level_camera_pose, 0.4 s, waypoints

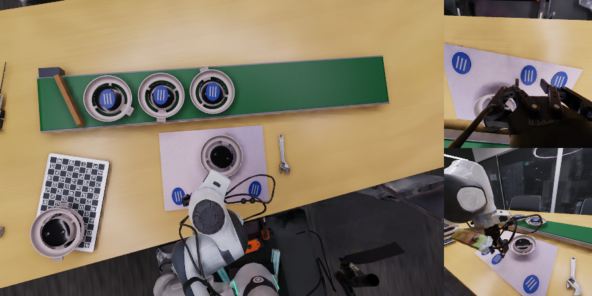R 20 867 -100, 0 100 4, -97 1 -25, 61. Camera 893, 9 99 6, 100 -9 0
R505717225500600504403501475061

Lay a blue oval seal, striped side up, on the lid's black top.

R506723221501600497403500475062
